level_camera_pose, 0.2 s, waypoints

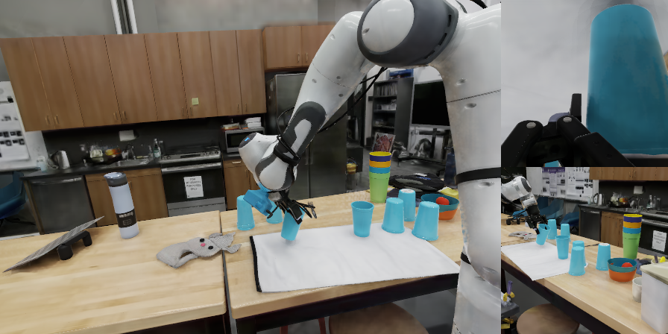R 118 398 787, 40 89 22, -43 -3 90, 67. Camera 494, -2 25 97, 100 9 0
R530600447540589522457497590067

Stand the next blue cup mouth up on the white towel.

R530599448559575531457496590027
